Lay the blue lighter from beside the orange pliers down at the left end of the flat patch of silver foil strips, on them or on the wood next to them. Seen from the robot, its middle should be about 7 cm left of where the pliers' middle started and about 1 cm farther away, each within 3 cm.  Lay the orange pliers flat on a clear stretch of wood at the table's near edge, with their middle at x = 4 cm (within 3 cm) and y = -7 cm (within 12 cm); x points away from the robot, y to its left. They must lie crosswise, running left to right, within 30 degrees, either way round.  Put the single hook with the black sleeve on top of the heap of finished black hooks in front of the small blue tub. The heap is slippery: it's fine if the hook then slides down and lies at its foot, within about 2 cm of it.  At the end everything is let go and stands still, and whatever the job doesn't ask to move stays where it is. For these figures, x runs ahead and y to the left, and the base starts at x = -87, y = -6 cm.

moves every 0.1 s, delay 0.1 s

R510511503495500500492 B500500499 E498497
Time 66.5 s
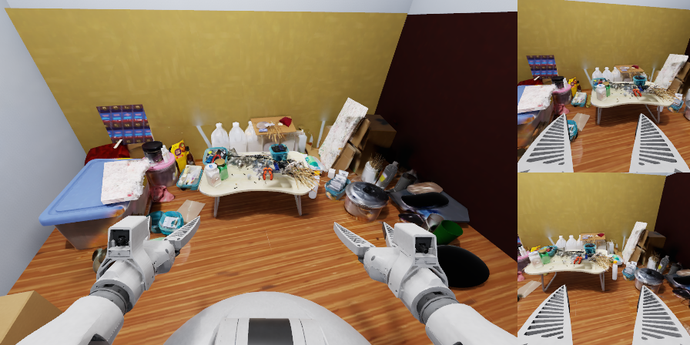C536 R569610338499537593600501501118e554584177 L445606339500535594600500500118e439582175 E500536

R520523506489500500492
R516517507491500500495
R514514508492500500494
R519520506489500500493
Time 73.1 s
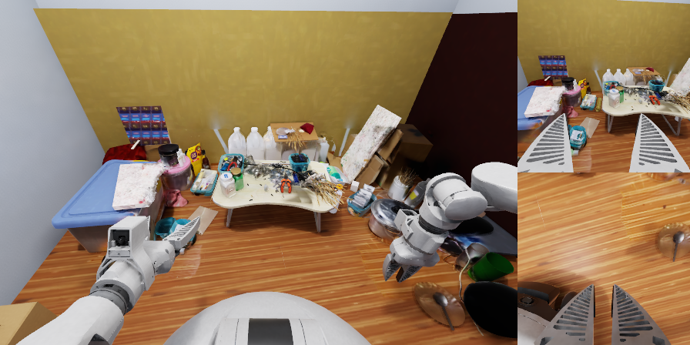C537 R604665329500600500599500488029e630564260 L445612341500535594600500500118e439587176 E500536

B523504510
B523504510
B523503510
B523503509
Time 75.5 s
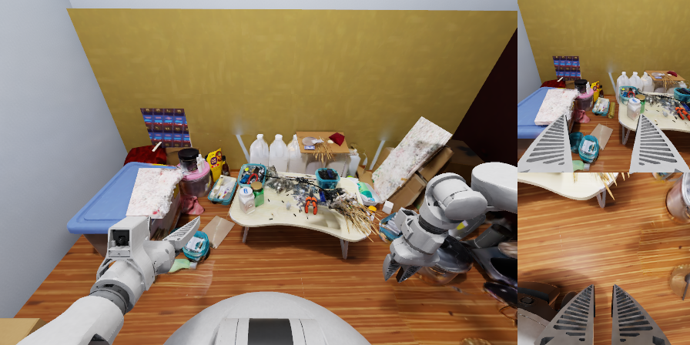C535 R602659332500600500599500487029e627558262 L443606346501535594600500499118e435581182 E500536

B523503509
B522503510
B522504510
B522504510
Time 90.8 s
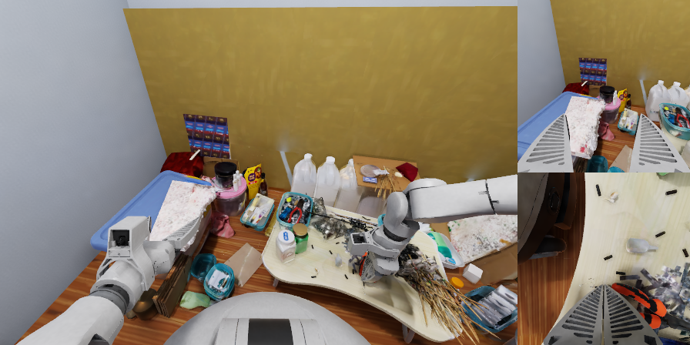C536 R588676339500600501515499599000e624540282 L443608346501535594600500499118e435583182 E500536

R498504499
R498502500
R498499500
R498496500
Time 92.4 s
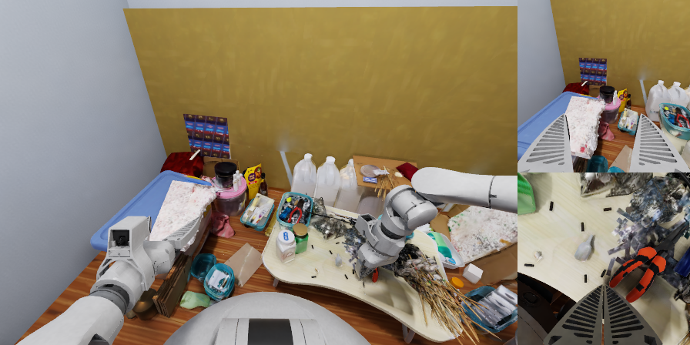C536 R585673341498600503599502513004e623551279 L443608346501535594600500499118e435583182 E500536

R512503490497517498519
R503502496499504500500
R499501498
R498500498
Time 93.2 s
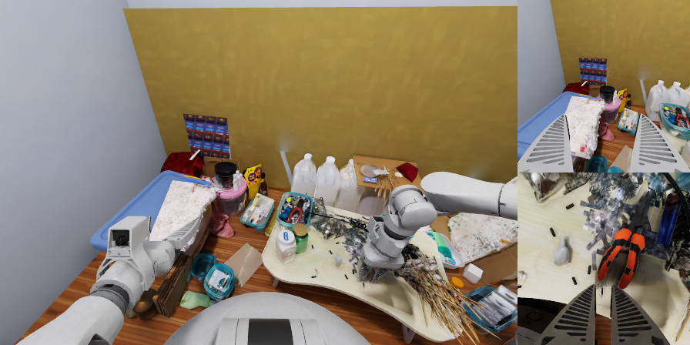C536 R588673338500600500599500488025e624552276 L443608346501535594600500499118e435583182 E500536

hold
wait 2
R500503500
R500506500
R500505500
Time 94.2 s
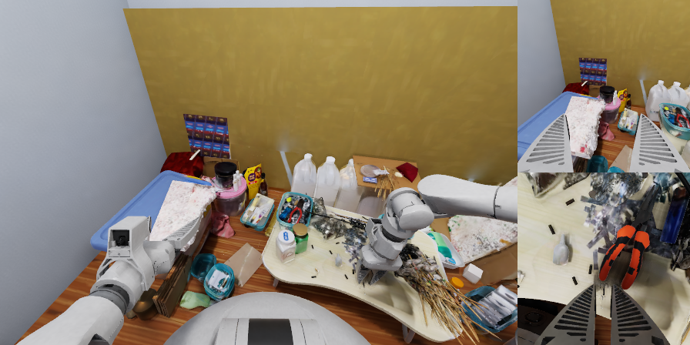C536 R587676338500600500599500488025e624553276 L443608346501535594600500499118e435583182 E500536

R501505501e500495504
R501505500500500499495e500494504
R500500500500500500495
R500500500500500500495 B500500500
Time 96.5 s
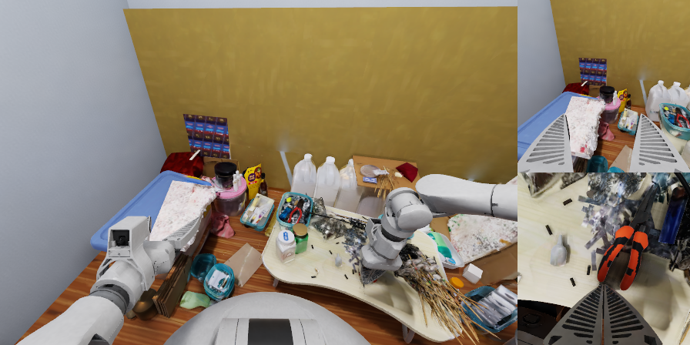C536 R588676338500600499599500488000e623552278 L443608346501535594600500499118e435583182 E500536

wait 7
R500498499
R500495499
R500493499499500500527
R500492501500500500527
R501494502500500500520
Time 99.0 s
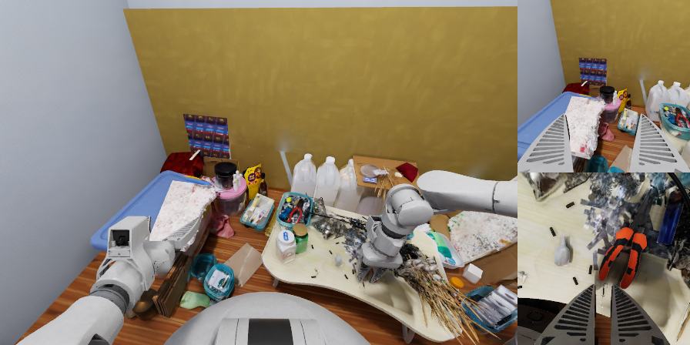C536 R588674339500600499599500487026e623551278 L443608346501535594600500499118e435583182 E500536

R500509498
R500508497
R500508497e499496503
R500507498e499496503
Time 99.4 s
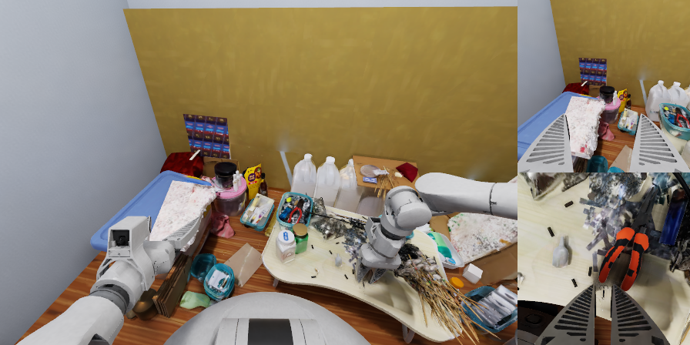C536 R588676338500600498599500487026e623552278 L443608346501535594600500499118e435583182 E500536

R499500507
R500501503
hold
hold
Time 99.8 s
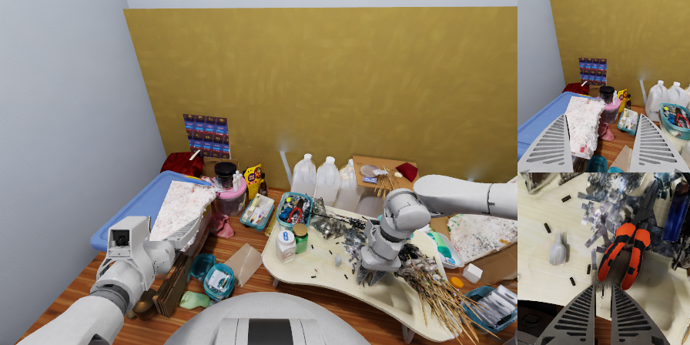C536 R588677338500600498599500487026e623551279 L443608346501535594600500499118e435583182 E500536

hold
hold
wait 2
R500501500500500500495
R500502500500500500495
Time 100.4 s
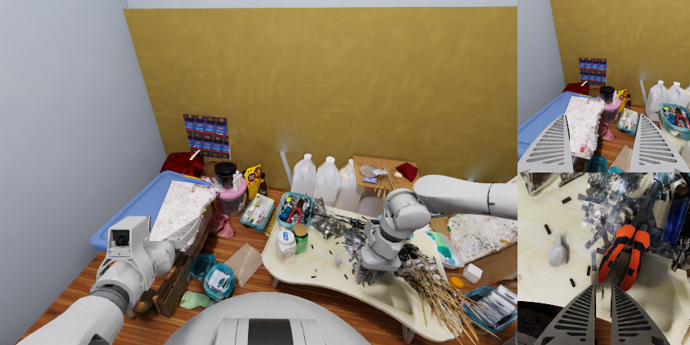C536 R588677338500600499599500488025e623551279 L443608346501535594600500499118e435583182 E500536

R500502499500500500495
R500501499500500500495
R500501499500500500495
R501501499500500500495
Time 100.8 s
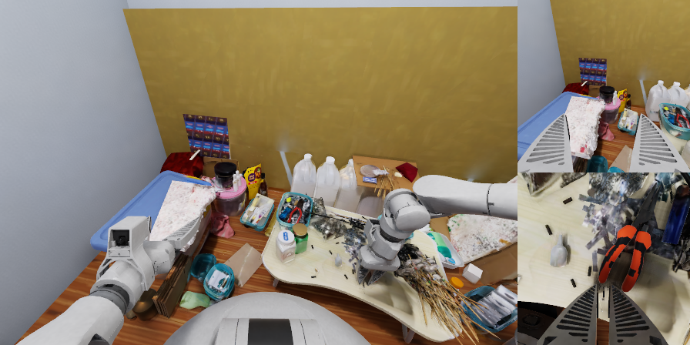C536 R587677338500600499599500488016e623551279 L443608346501535594600500499118e435583182 E500536

R501501499500500500495
R500501499500500500495
R500501499500500500495
R500501499500500500495
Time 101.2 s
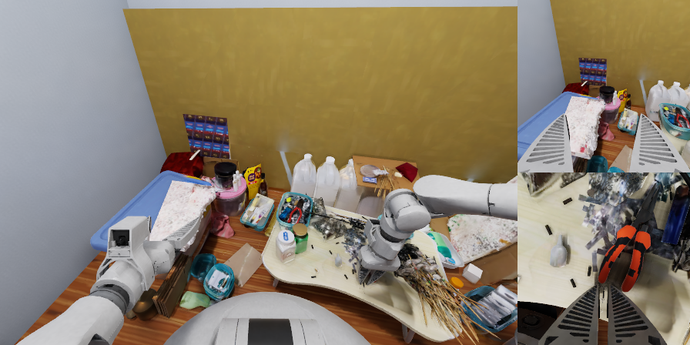C536 R588677338500600499599500488013e623551279 L443608346501535594600500499118e435583182 E500536

R500501499499500500495
R501499499499500500508
R502496499
R503484500
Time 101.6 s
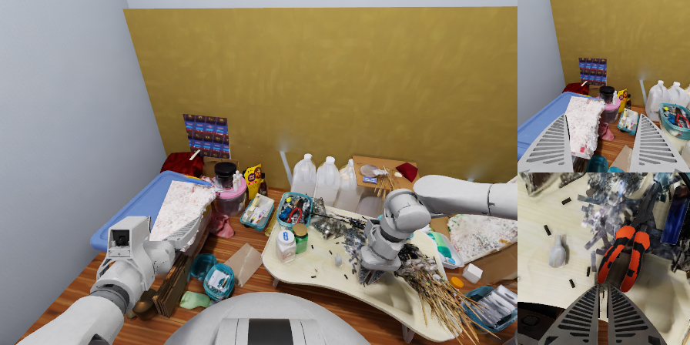C536 R588677338500600499599500488013e623551279 L443608346501535594600500499118e435583182 E500536

R504473502
R514474512503500500500
R524479521505501500500
R525485520505501500500
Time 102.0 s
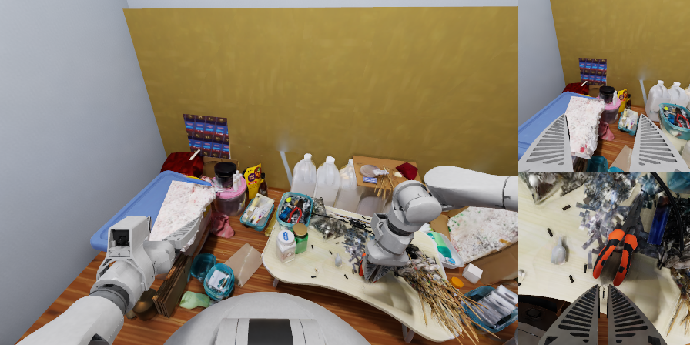C536 R592670339500600500599500488013e625548277 L443608346501535594600500499118e435583182 E500536

R526488521505501499500
R529490523505501499500
R529491523505501500500
R530492522504501500500
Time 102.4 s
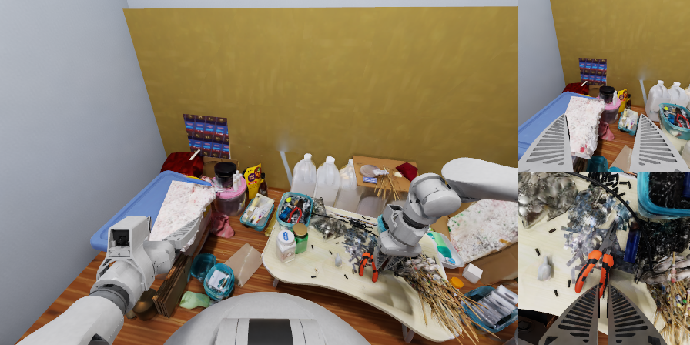C536 R603666346501600506599500487013e626547275 L443608346501535594600500499118e435583182 E500536

R532494522504501500500
R530494522505501499500
R530496521505501499500
R532497521505502500500
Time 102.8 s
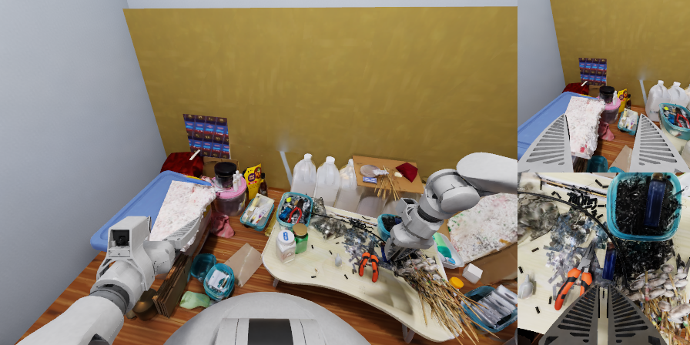C536 R615665354502599512599500486013e626546274 L443608346501535594600500499118e435583182 E500536

R531497519504502500500
R528500517504501500500
R524502516503501499500
R521503514503501499500
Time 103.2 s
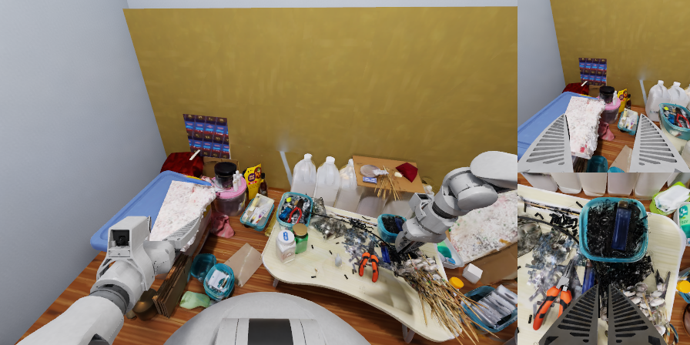C536 R627665361503598517599500484013e626546275 L443608346501535594600500499118e435583182 E500536

R516502513
R511501509502500500500
R505504507
R502507506
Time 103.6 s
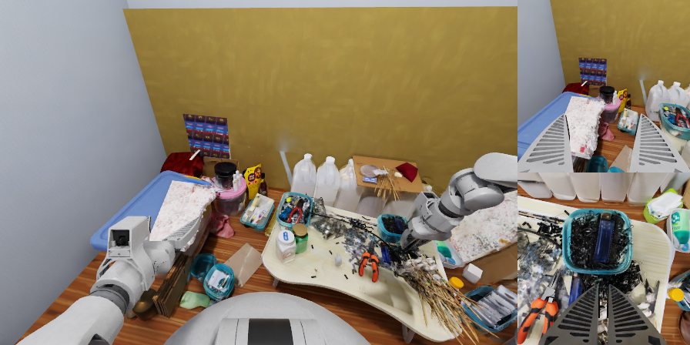C536 R633666364504598520599500484013e625547276 L443608346501535594600500499118e435583182 E500536

R501508506
R501508505
R501507503
R501507502
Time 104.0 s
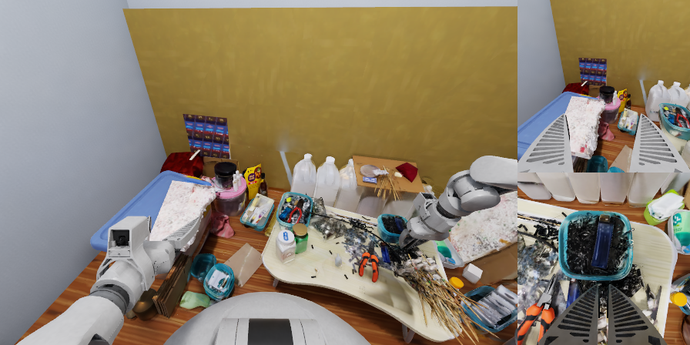C536 R634668366503598521599500484013e624548278 L443608346501535594600500499118e435583182 E500536

R501506503
R501506503
R501504502
R500503501
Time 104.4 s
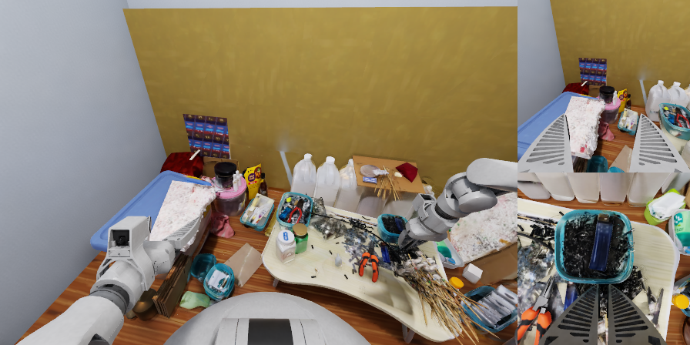C536 R634670367503598521599500484013e623549280 L443608346501535594600500499118e435583182 E500536

hold
hold
hold
hold
R500500500500500500514
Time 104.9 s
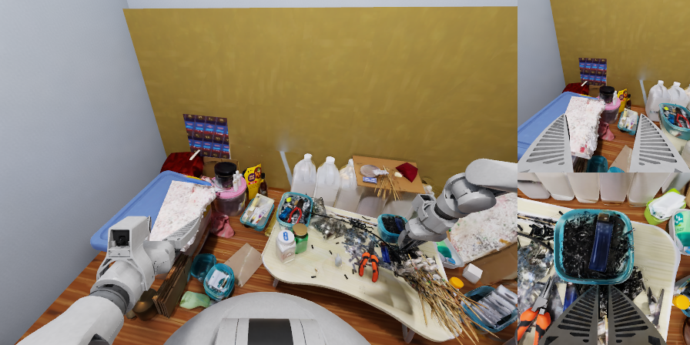C536 R634670367504598521599500484013e623550280 L443608346501535594600500499118e435583182 E500536

R500500500500500500514
R500500500500500500509
hold
hold
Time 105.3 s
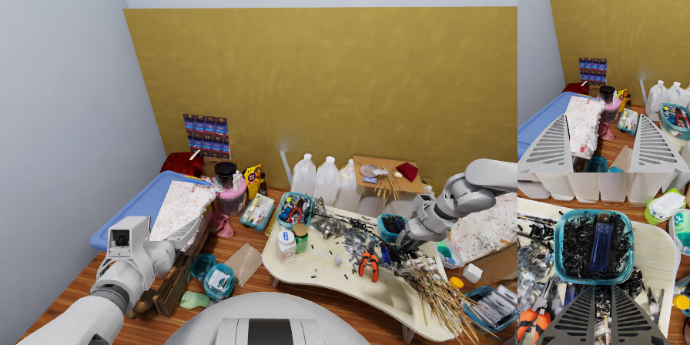C536 R634670367504598521599500484024e623549280 L443608346501535594600500499118e435583182 E500536

hold
R491487493499503501507
R483473487497505501507
R473476487496507502519
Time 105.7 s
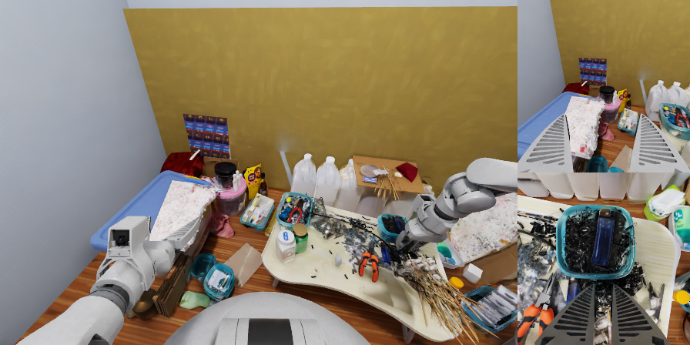C536 R632668364504598519598500482028e624549279 L443608346501535594600500499118e435583182 E500536

R468489489496508502517
R466497488496508502510
R477498494498506501500
R477499493497506501516
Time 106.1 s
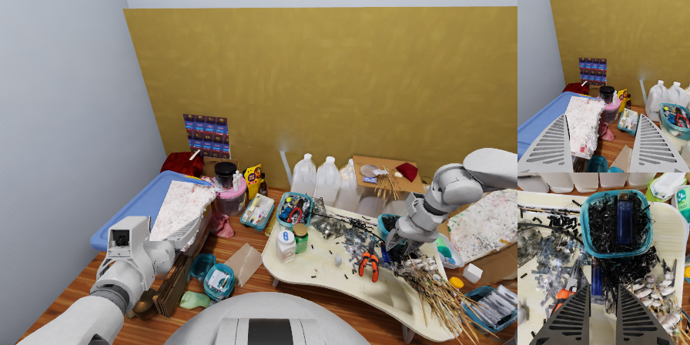C536 R620664359503599513596501471045e625547277 L443608346501535594600500499118e435583182 E500536

R471499488495508501516
R467500487495508502510
R476500492497505501500
R480500493497505501516
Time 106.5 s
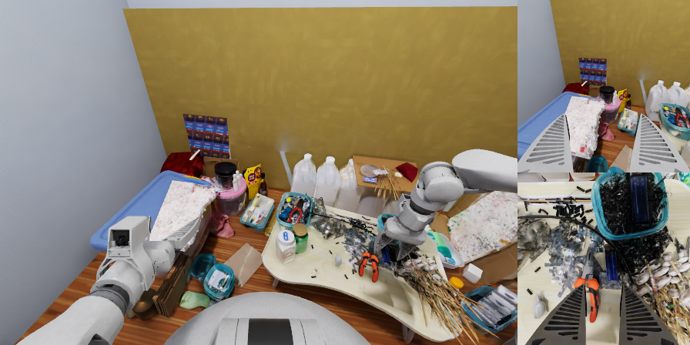C536 R610664355502600507592501461059e625547277 L443608346501535594600500499118e435583182 E500536

R480501492497505501516
R481501493497504501510
R484501493498503501500
R487501494498503501500
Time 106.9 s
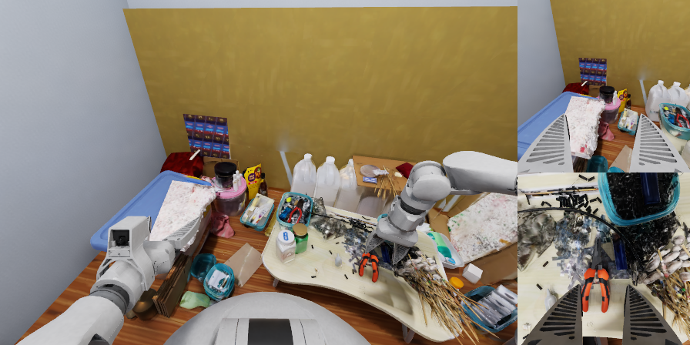C536 R603664353501600504590501456074e624547278 L443608346501535594600500499118e435583182 E500536

R490501495498503501500
R493501496e499493505
R492501496e500491505
R490494506501501501500
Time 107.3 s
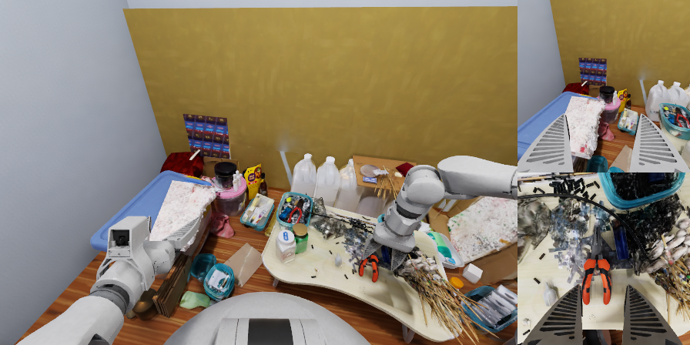C536 R600666349501600500588499453074e624547278 L443608346501535594600500499118e435583182 E500536

R490494506500502501500
R492498500
R495498500
R497499501e500493504
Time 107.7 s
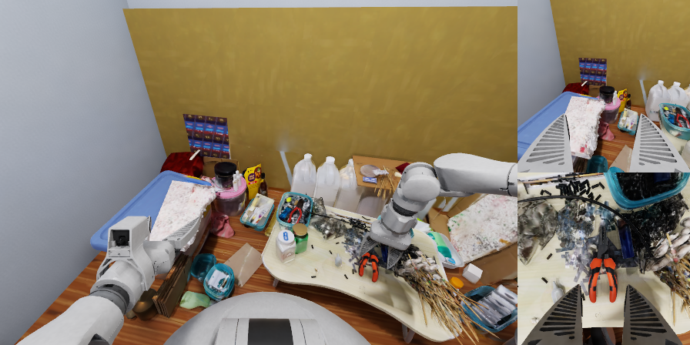C536 R597664350500600500587500452074e624545280 L443608346501535594600500499118e435583182 E500536

R499499501e500493504
R497494508
R497496506
R497498503
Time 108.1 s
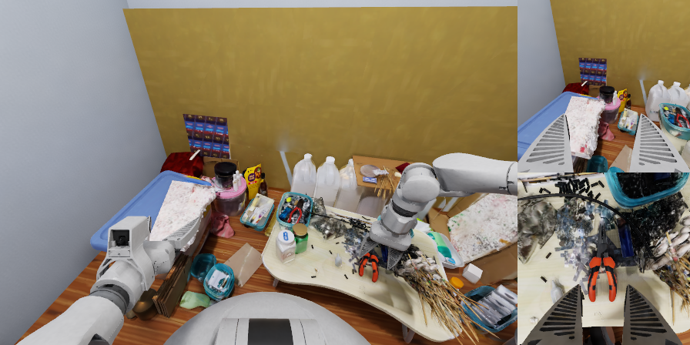C536 R597665349501600500587499452074e624544280 L443608346501535594600500499118e435583182 E500536

R498499501
hold
hold
hold
